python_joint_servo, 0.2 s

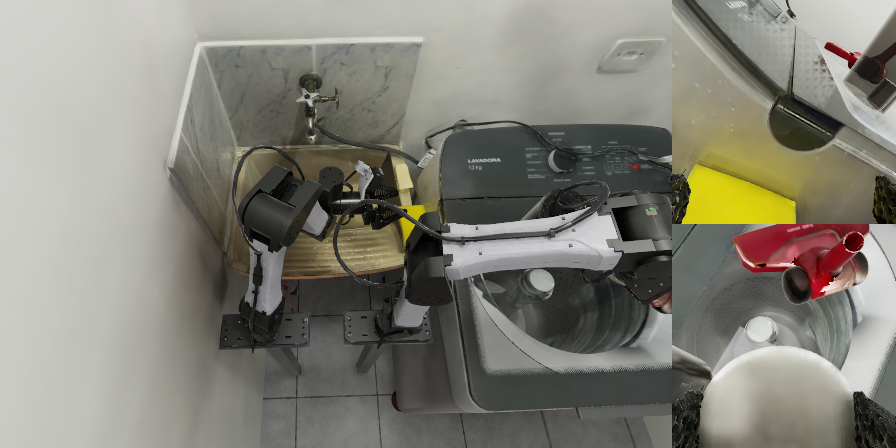R joints -95 88 110 -77 -18 -27, 23 -496 540, 26 -57 -78, -89 -45 3, 71. L joints -30 112 37 67 57 -18, 276 -182 321, 4 -100 -7, -90 -6 43, 90. Camera -184 -5 1088, 47 -3 -88, -3 -100 1
right.servo_j([-1.659, 1.532, 1.918, -1.349, -0.319, -0.479])
right.gripper.move(0.071)
left.servo_j([-0.523, 1.959, 0.645, 1.172, 0.997, -0.318])
left.gripper.move(0.090)

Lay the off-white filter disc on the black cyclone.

right.servo_j([-1.497, 1.438, 1.977, -1.474, -0.223, -0.242])
right.gripper.move(0.052)
